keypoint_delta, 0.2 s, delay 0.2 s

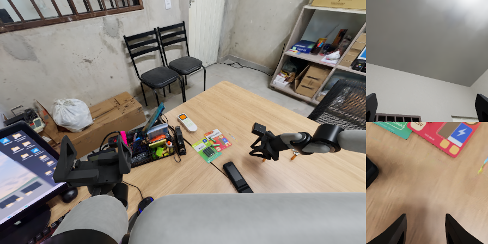R 283 537 352, -53 80 26, 44 0 90, 35. L -180 230 175, 18 -95 26, 95 23 19, 89. Base. Camera 602, -2 72 70, 100 2 0

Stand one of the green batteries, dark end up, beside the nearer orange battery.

R392480555585539452559539452 L500500500499500500499500500 B500500500
